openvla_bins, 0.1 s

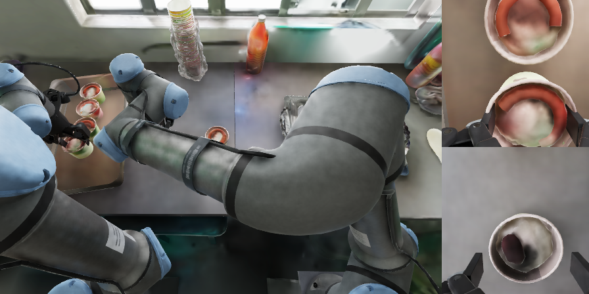R -218 -38 786, 2 49 87, -11 87 -48, 87. L -505 -10 777, 1 49 87, 99 -14 7, 69. Camera 748, -1 -49 -87

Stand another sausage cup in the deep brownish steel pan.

128 133 137 128 128 128 255 128 133 136 128 128 128 200
